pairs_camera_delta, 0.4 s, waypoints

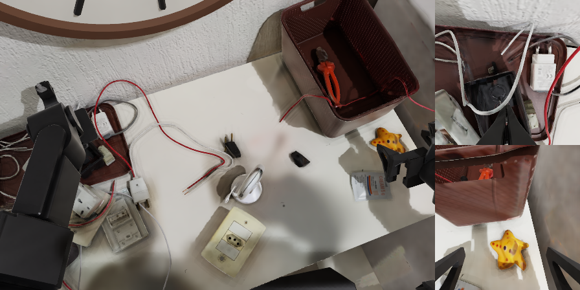R 379 -5 826, -25 -54 80, 95 -28 10, 98. L -291 -7 835, -11 15 98, 89 -43 17, 2. Base. Camera 834, 0 -38 -92

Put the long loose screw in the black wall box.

R: position x=+5 y=+2 z=+11 rotation rx=+0.3 ry=-0.1 rz=+0.4 grip=+1 | L: position x=+0 y=+7 z=+13 rotation rx=-0.6 ry=+0.3 rz=-0.3 grip=-2 | base forward=+0 left=+0 turn_left=+0.0
